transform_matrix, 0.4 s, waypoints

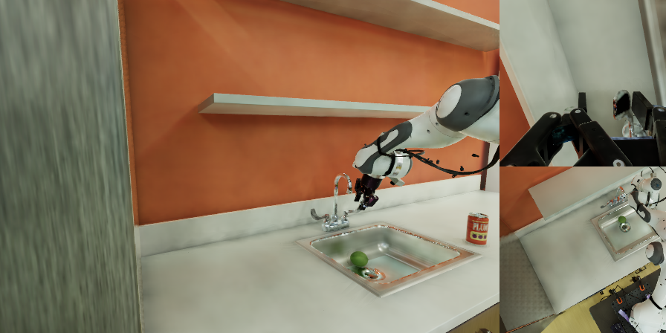R 785 -385 87, 46 -7 -89, -85 25 -46, 47. Camera -12 489 396, 91 -40 -12, -40 -92 -2
matrix: -0.251 -0.853 0.457 0.785 -0.966 0.249 -0.065 -0.385 -0.058 -0.458 -0.887 0.087; gripper: 0.047

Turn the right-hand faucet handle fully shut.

matrix: -0.241 -0.853 0.462 0.770 -0.970 0.232 -0.078 -0.387 -0.041 -0.467 -0.883 0.103; gripper: 0.048
